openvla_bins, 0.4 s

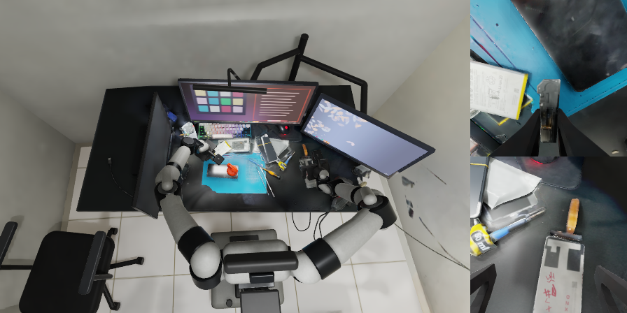R 367 39 1223, -19 -36 91, 96 -28 9, 89. L -133 -1 1295, 14 37 92, -63 75 -20, 15. Camera 1248, -1 -38 -93

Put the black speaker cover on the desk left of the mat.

128 128 128 128 128 128 255 95 153 113 113 136 154 27
